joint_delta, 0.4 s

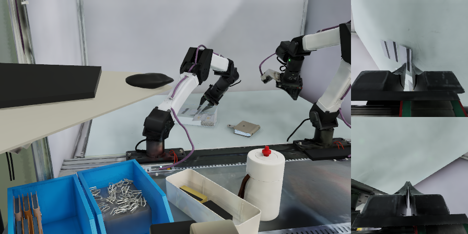R joints 14 66 49 -52 7 -58, 240 -301 124, 38 -4 -92, 87 -33 37, 0. L joints -43 149 130 -62 -39 -7, 436 48 25, 51 39 -77, -36 -71 -60, 14. Camera -1033 393 534, 93 -14 -35, -15 -99 0

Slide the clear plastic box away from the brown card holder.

L483527592424516478501
